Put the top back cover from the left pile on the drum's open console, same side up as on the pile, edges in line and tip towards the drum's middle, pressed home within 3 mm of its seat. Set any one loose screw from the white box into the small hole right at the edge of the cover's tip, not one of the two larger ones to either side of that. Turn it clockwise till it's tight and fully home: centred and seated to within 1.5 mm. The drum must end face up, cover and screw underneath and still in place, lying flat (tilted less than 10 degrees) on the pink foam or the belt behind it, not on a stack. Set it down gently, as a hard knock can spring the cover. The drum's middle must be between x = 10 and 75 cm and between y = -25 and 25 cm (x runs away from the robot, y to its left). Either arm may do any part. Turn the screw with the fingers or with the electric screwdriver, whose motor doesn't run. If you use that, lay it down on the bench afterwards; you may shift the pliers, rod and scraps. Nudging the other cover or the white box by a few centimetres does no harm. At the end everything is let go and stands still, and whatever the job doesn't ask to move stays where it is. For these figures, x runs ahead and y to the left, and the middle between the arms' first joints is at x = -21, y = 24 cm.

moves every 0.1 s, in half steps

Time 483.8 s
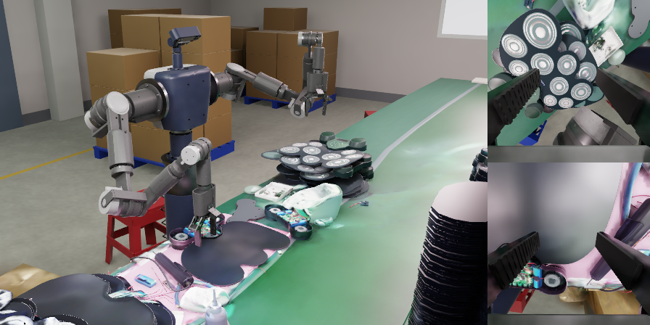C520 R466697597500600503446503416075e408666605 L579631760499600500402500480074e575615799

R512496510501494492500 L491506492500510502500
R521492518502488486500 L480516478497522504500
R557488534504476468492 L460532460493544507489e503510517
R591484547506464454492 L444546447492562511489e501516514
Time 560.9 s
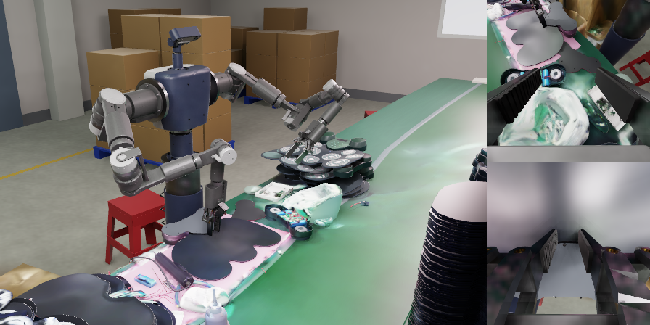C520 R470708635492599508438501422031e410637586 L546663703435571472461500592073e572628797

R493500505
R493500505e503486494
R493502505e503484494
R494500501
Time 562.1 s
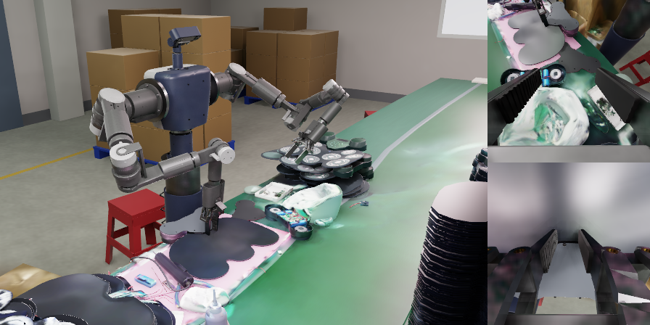C520 R468708636492599508438501422031e409633584 L546663703435571472461500592073e572628797

R493502503
R497500504
R498500502
hold
R496502501
R496502501
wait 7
R495500503
R493500507
R491502506
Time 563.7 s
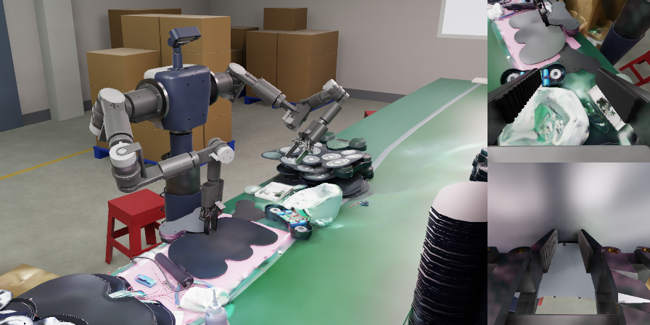C520 R467708637492599508438501422031e409633584 L546663703435571472461500592073e572628797

R489502506
R491500505
R493500505e503484494
R495502503e505484495
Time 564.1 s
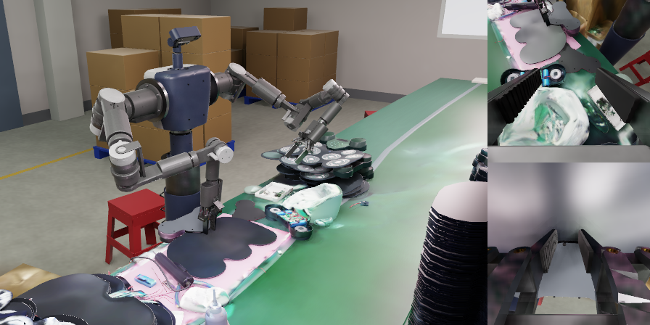C520 R466708638492599508438501422031e408632583 L546663703435571472461500592073e572628797

hold
R503500496
R507498495
R507498493
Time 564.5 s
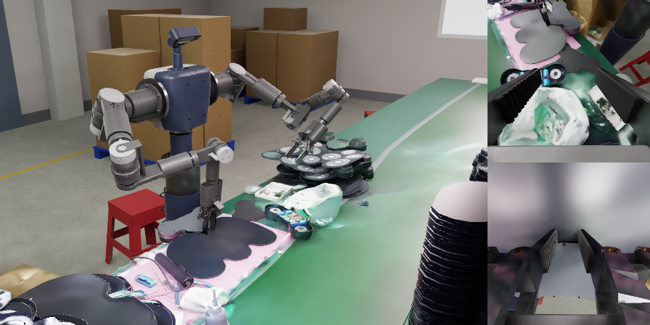C520 R466708638491599508438501422031e409631583 L546663703435571472461500592073e572628797

R507498493
R507496495
R505498497e509486497
R505488497e509478495
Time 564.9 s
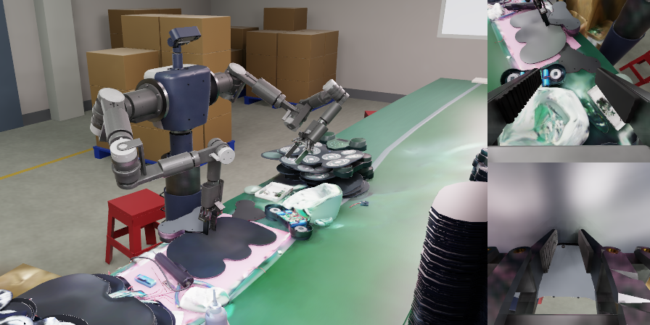C520 R466707637490599508438500422031e409630583 L546663703435571472461500592073e572628797

R505476495
R507472495
R505482497
R502494498
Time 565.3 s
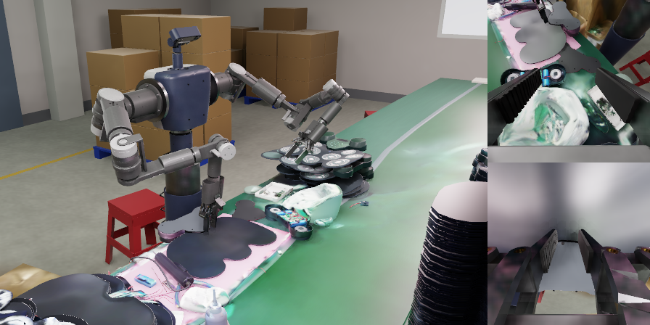C520 R467704636490599508438500421031e410627582 L546663703435571472461500592073e572628797

hold
hold
R518492499512500492500
R537482496523500484500
R552462495545502465500
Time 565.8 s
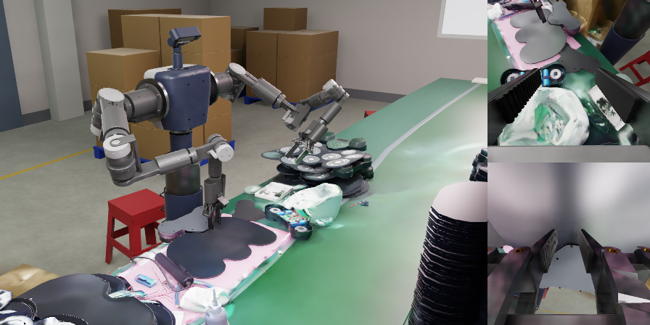C520 R473700638500598522441518421031e403628580 L546663703435571472461500592073e572628797

R561444501562504448500
R555440489569508443500
R550442491573508444500
R508452501571510443500
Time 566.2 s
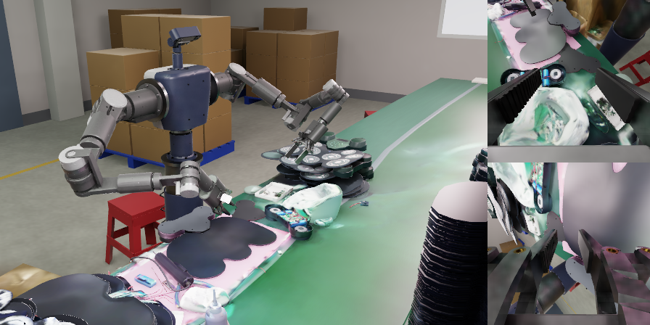C520 R487684639539564566463577447031e373635578 L546663703435571472461500592073e572628797

R468458519569510441500
R415476534558512449500
R384490545548514458500
R369502554538518466500
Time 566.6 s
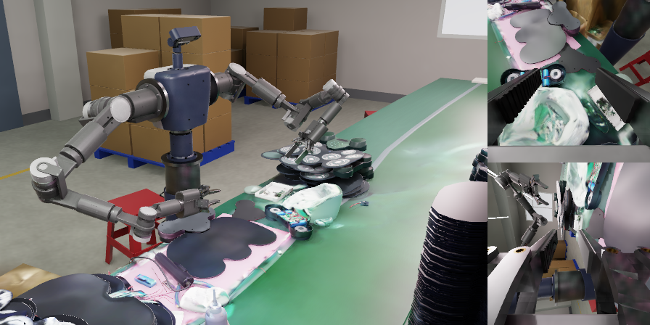C520 R472675647562513578499599484031e342644590 L546663703435571472461500592073e572628797

R372510557535524474500e352518588
R373522565537532476506e339570662
R374528567539544472506
R376544567536564480510e335566804
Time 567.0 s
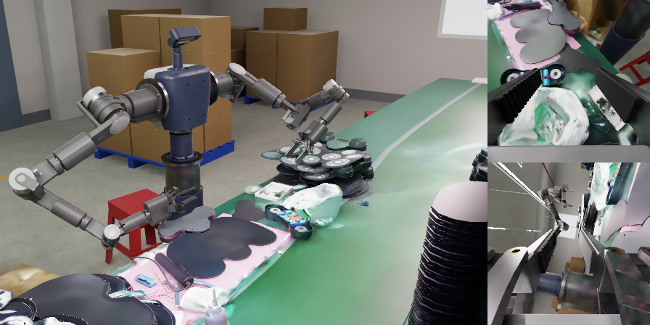C520 R448678658579482559520598503035e314653622 L546663703435571472461500592073e572628797

R387556563530574491507e367518838
R417560542520580503507
R445566525514586515500
R467566512510586524500e542428838
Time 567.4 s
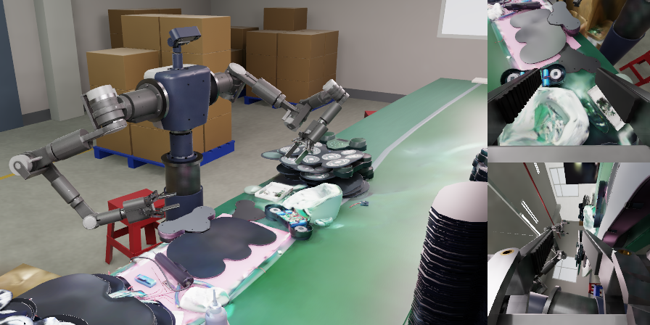C520 R433690667598481506519598500042e301650685 L546663703435571472461500592073e572628797

R484566501509586530500e609418834
R493564484506586523500
R495562485508582514500
R508552487510562512500e664464639
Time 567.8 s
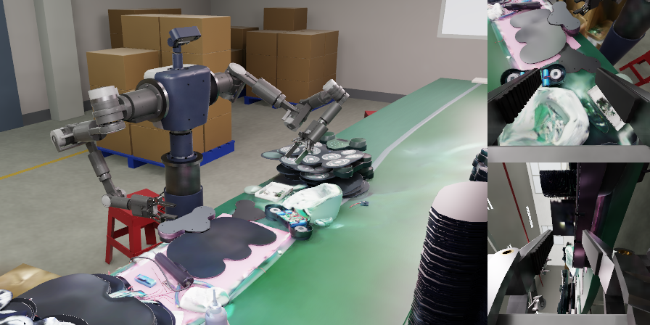C520 R432703665588496452503600497042e325638734 L546663703435571472461500592073e572628797

R517538485512542512500e621470586
R513522484506524509500
R510512492505512505500
R505504497502506502500
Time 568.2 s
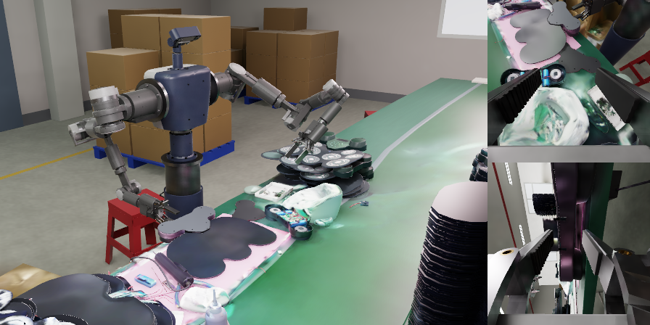C520 R434708663579504438496600502042e339634744 L546663703435571472461500592073e572628797

hold
hold
hold
hold
R505500497
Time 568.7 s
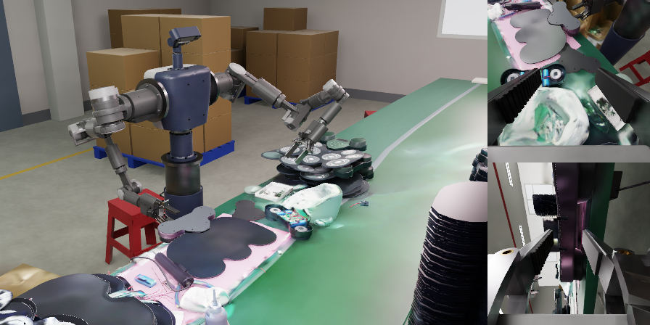C520 R434708663578504438496600502042e339634744 L546663703435571472461500592073e572628797

R509500494
R519500485
R526498478
R533496475
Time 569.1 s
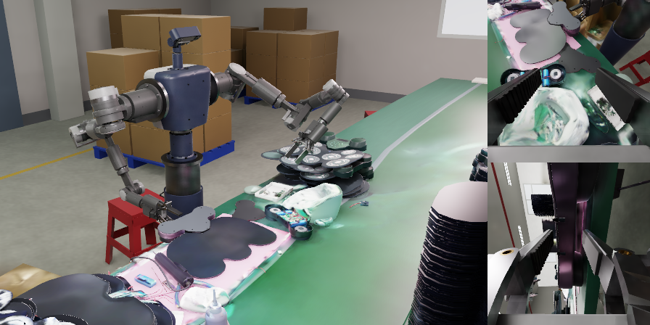C520 R438708660578505438496600503042e340636743 L546663703435571472461500592073e572628797

R535496476
R535496476
R533498475
R528498479
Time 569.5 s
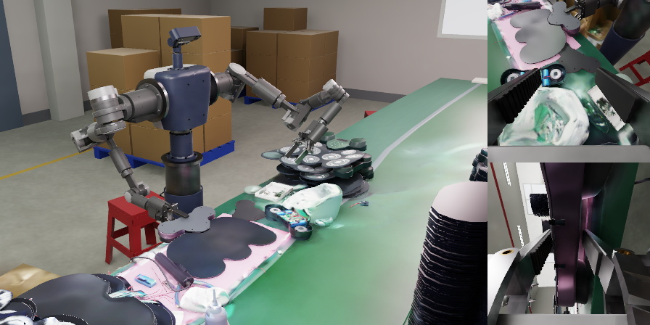C520 R445708655578505438496600503042e342640742 L546663703435571472461500592073e572628797

R526496480
R519498487
R512498492
R505498497500500500460
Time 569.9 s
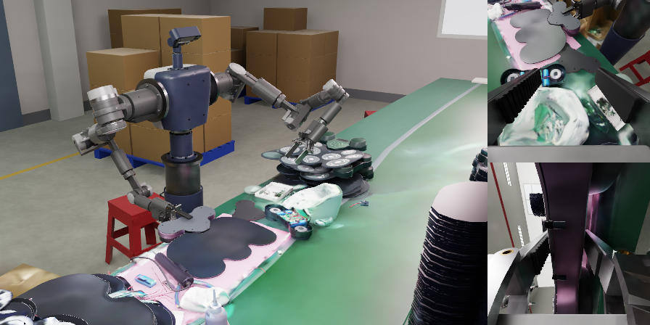C520 R448708653578505438496600503037e343643742 L546663703435571472461500592073e572628797

R502500498500500500460
R500500500500500498470
R500500500500500500474
R500500500500500500474
R500500500500500500474
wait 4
R500486502497500495490
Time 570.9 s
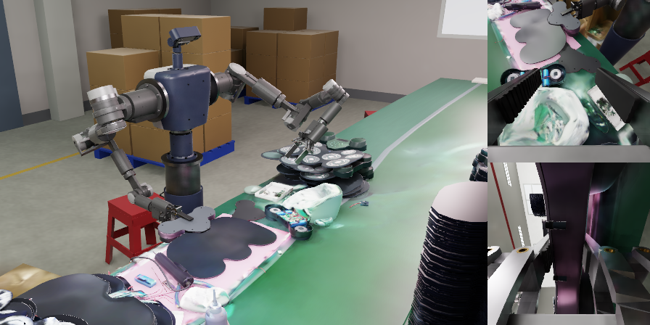C520 R448708653578504438497600503028e343643741 L546663703435571472461500592073e572628797

R498472502493500493490
R495446503488500486490
R495420503484500477490
R488402510488496467490
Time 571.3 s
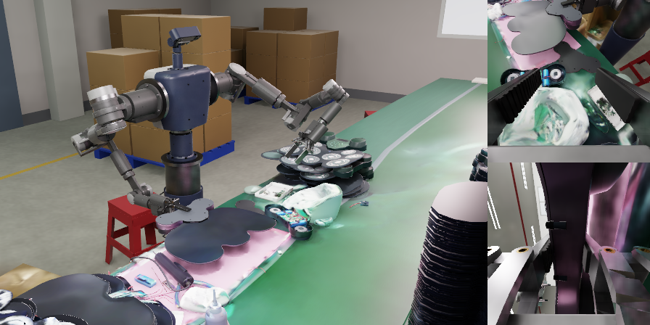C520 R446695653577489437510599495028e341643740 L546663703435571472461500592073e572628797

R483392515491492460490e487506492
R475390524501484449490e480508486
R467394527510480445490
R467400529516478444490
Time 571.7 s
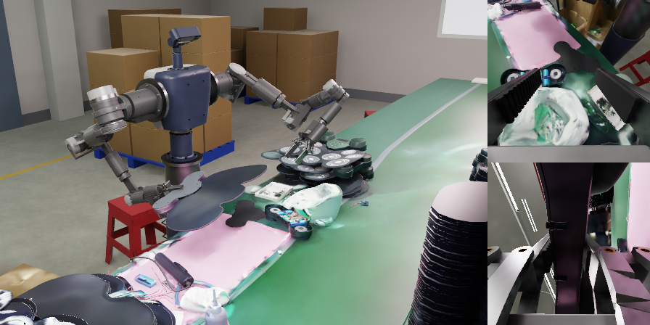C520 R441673658574462444546589501028e336645737 L546663703435571472461500592073e572628797

R468404529518474442490
R475424524528468444490
R483444515538464446490
R488462510544460449490
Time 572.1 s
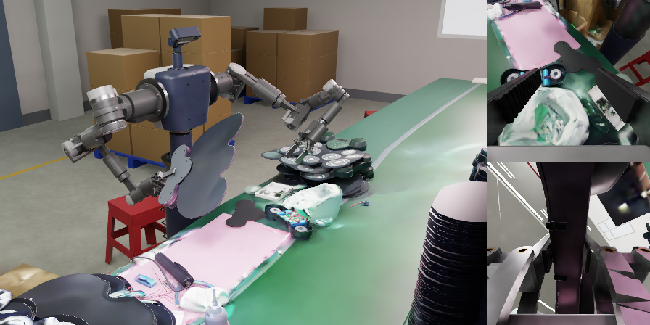C520 R436658662567445449574557535028e333646734 L546663703435571472461500592073e572628797

R491470506548456450490
R493482505553452453490
R495488503555448453490
R500494500555448453490
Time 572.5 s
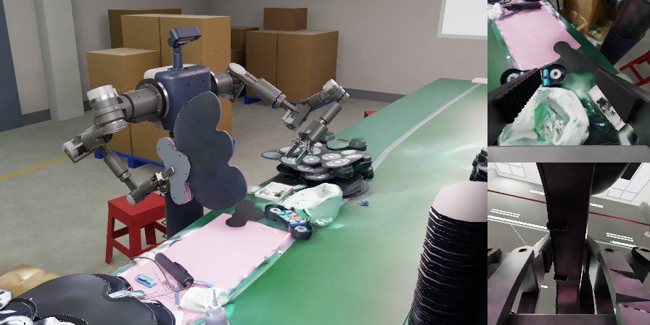C520 R435655663564442450565506576028e333647734 L546663703435571472461500592073e572628797

R502500498557448455490
R503508496556452459490
R505512495556454461490
R508520491557458463490
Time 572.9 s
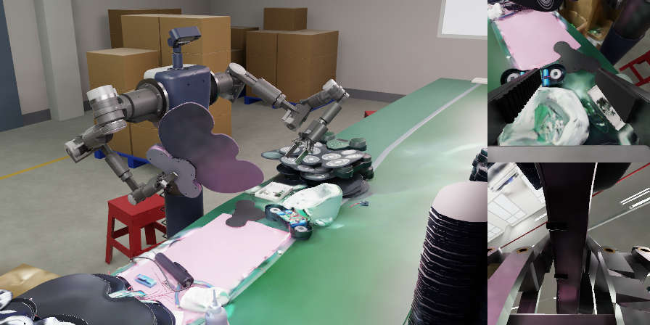C520 R436657662564444448528453584028e335646735 L546663703435571472461500592073e572628797

R510528490557460467490
R515540484556466471490
R517550483555468477490
R522564478556474483490
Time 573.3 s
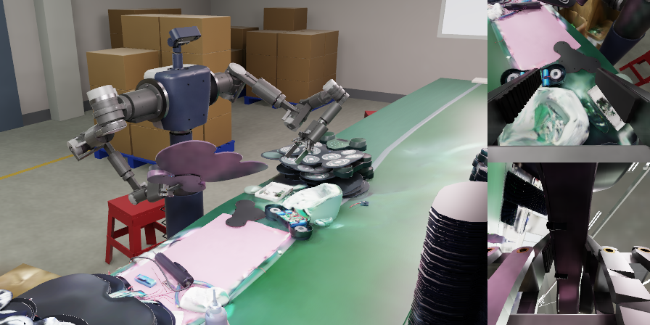C520 R439667658568455442496419558028e338645738 L546663703435571472461500592073e572628797

R525572474557476490490
R513542484531488495490
R501506496
hold
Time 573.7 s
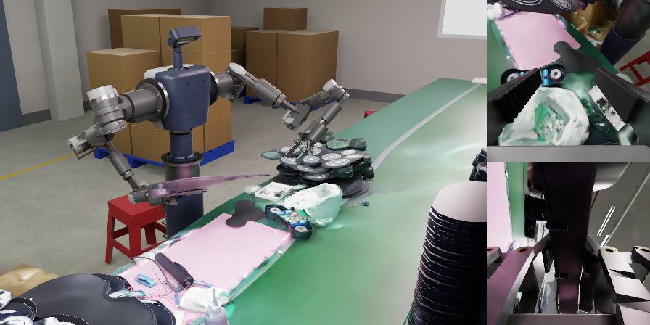C520 R441675656571464439490409541028e339644739 L546663703435571472461500592073e572628797

hold
hold
R505536495523492498490
R508574491543486497490
R491588505540490505490
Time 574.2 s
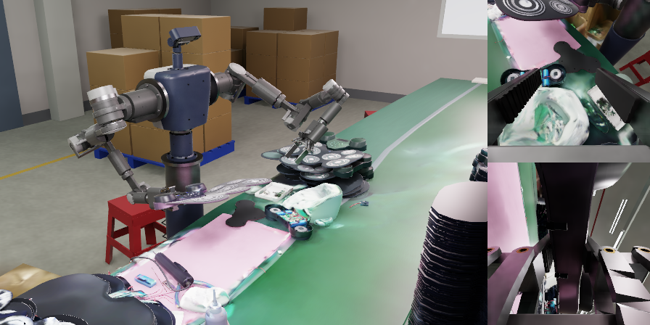C520 R442684655574476437486403522028e338643739 L546663703435571472461500592073e572628797

R475588516532496512490
R472574521524500512490
R471558523516500513490
R481540517511500508490
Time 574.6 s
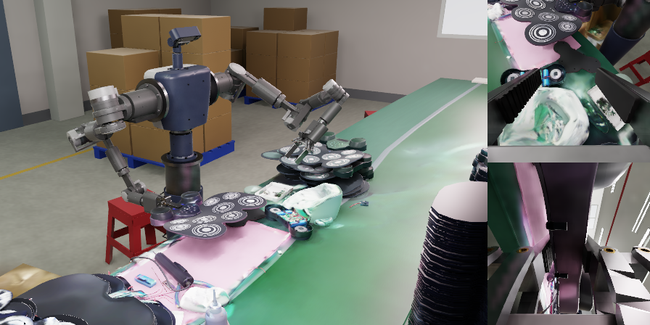C520 R436699659576492435495400506028e338638742 L546663703435571472461500592073e572628797

R486524510505500505490e516486515
R493510505e518492513
R496504499
hold
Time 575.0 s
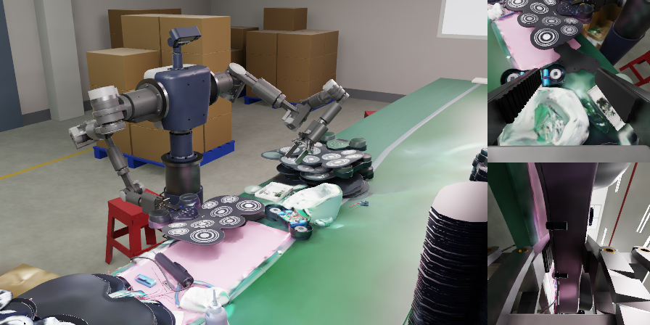C520 R435701660576495435497400504028e340636743 L546663703435571472461500592073e572628797

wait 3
R500506498502500500490
R500512498504500503490
R499520496505500505490
R497526493505500507490
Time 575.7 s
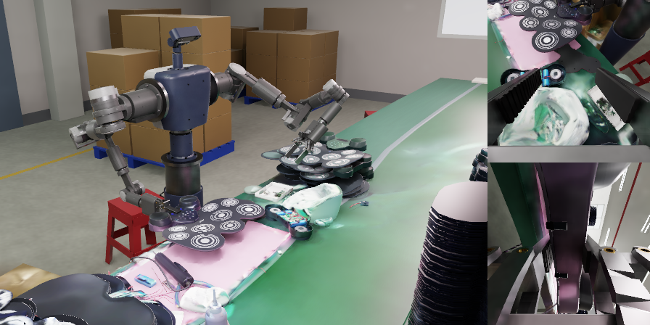C520 R435704660576499435499400501028e340637743 L546663703435571472461500592073e572628797

R497526493505500507490
R497524495503500505490
R498524498503500505490
R500524500503500505490
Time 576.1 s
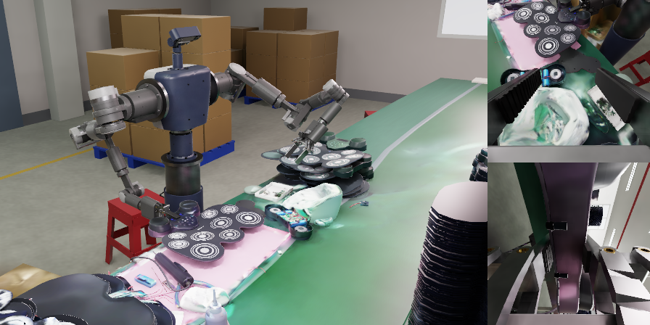C520 R434710659576503435503400498028e340637743 L546663703435571472461500592073e572628797

R500522500503500505490
R500518498
R500514498504500503490
R500510500
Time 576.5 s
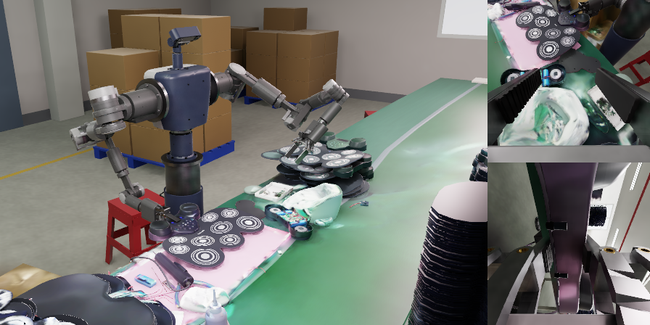C520 R434713659576506435505400496028e341638743 L546663703435571472461500592073e572628797

R500506500
R500508500498500500516
R500510500496500497516
R500508500498500498514
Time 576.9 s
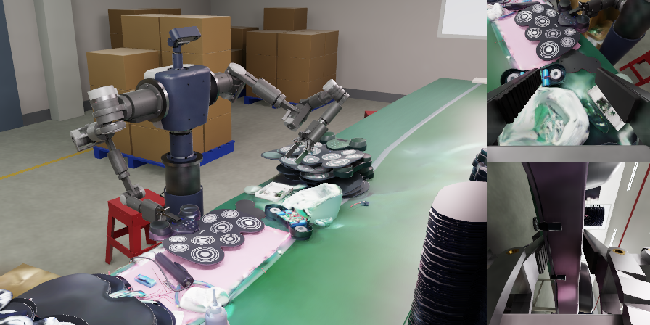C520 R435713658576503435503400498039e341640742 L546663703435571472461500592073e572628797

R500504500500500500505
R492504509
R483504515
R478504519498498500500
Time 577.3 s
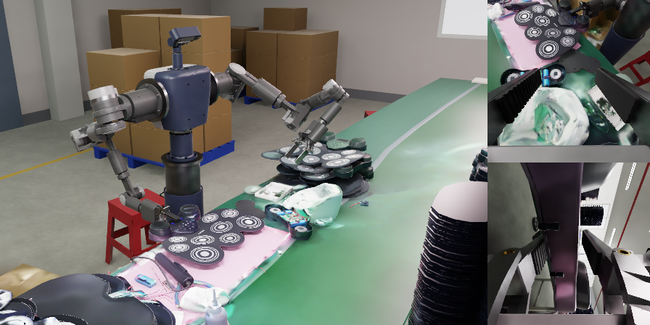C520 R434712660576502435501400498041e341640742 L546663703435571472461500592073e572628797

R478504519
R481506517e509494508
R481504515500498500500e513494508
R482504511
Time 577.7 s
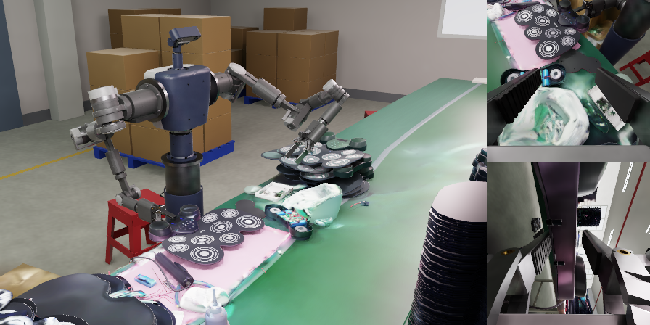C520 R430712663577501436500400499041e341639743 L546663703435571472461500592073e572628797

R484504511498500500500
R488504510
R488506508
R488504508
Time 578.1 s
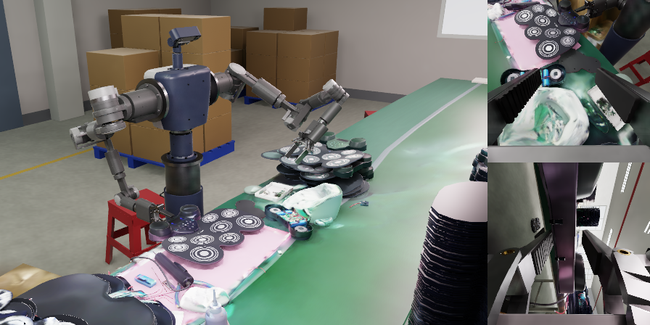C520 R428712665577500436499400500041e341639743 L546663703435571472461500592073e572628797

R490504508500498500500
R490504508
R490502508e507498505
R493502507e511498506
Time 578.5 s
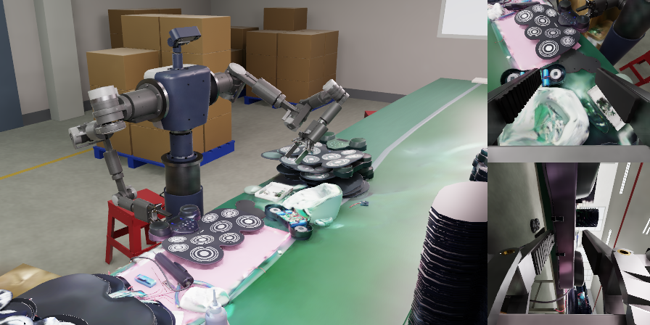C520 R426712666578499437499400500041e340638743 L546663703435571472461500592073e572628797

R491504505
R493504505
R493504505
R495502505498500500500
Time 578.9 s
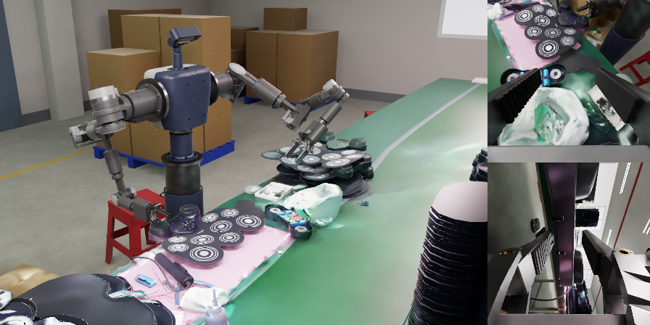C520 R425712667578499437499400500041e340638743 L546663703435571472461500592073e572628797

R495502505
R495504503
R495502503
R495502503
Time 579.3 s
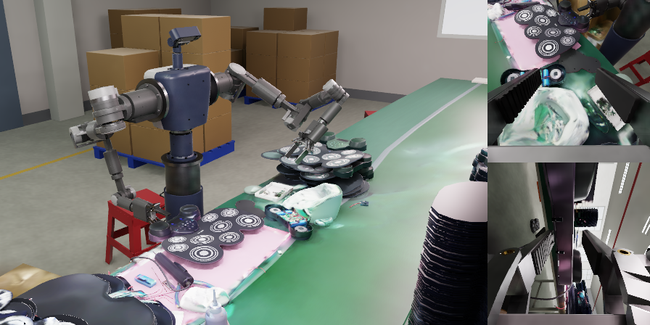C520 R424712668578498437498400501041e340638743 L546663703435571472461500592073e572628797

R495504503
R495504503
R495502503500498500500
R495502505
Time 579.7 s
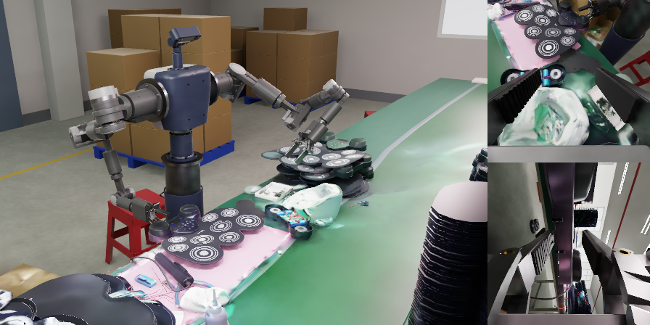C520 R424712669578498438498400501041e340638743 L546663703435571472461500592073e572628797

R495504505e506500503
R495504503e508500503
R496504501
hold
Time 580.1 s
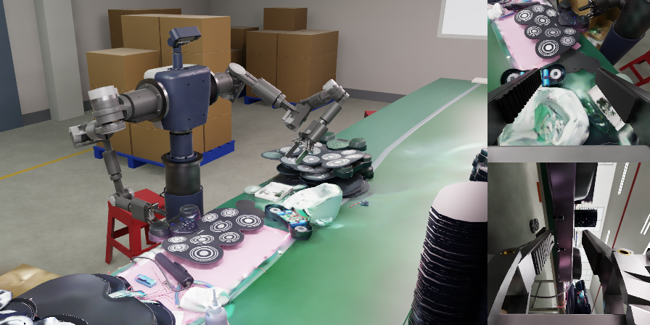C520 R423713669578498438498400501041e340638743 L546663703435571472461500592073e572628797

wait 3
R500492500500498500500
R500482498498494498500
R503478494498494498500
R508476491498494500500
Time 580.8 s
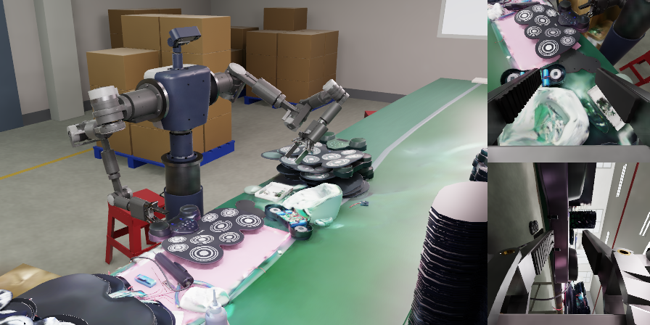C520 R423710668580497440498400502041e338637742 L546663703435571472461500592073e572628797

R508478491498494500500
R512488490
R517496487
R517498487
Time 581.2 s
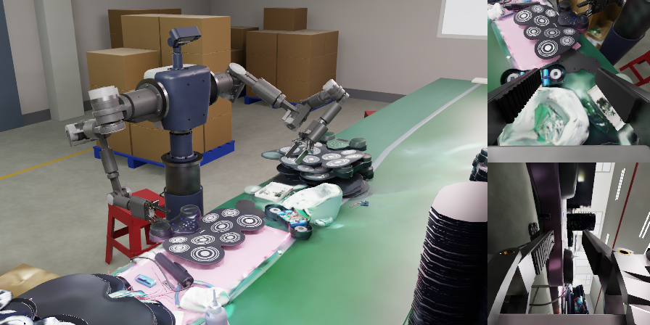C520 R425708666581497442498400502041e337636742 L546663703435571472461500592073e572628797

R516498489
R519496487
R521496483
R521498483502500500500
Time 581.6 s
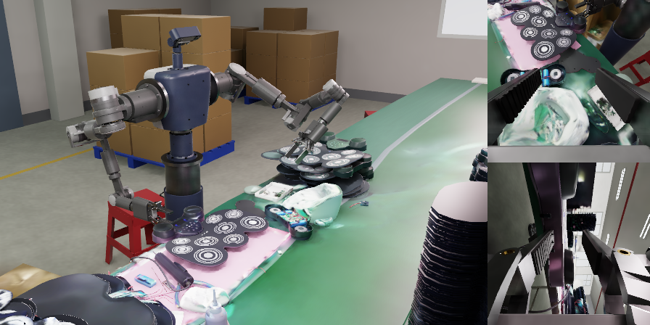C520 R428708664581498442498400501041e338638742 L546663703435571472461500592073e572628797

R521498483
R524498482
R524498482500500502500
R524496482
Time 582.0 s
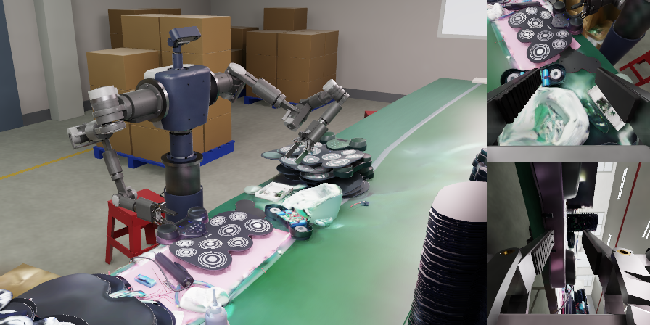C520 R433708660581499442499400501041e339639742 L546663703435571472461500592073e572628797

R521496483
R523496484
R523496484502500502500
R523496484
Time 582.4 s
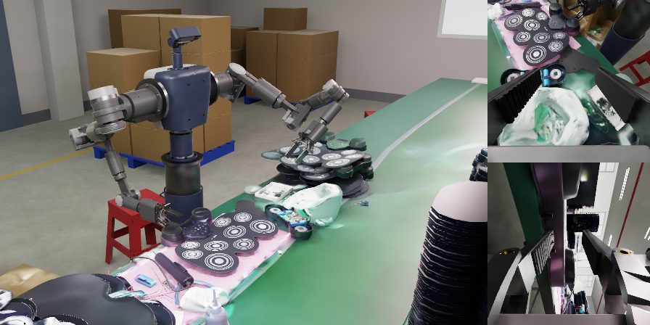C520 R437707657581500442501400500041e340640742 L546663703435571472461500592073e572628797

R521496483e497510493
R519498485e495512491
R518496489
R512496492
